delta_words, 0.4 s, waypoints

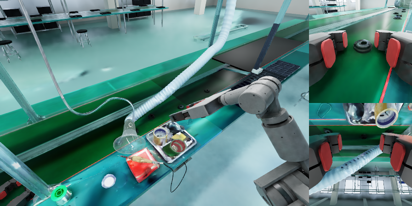R 145 563 598, -39 74 55, -81 1 -58, 106. L -634 770 318, 34 24 91, 93 5 -36, 83. Base. Camera 789, 0 63 77, 100 1 0

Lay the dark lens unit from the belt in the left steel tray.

R right 0 tipnear 1 close 1 L left 2 down 1 near 1 tipaway 0 close 34 B500500500
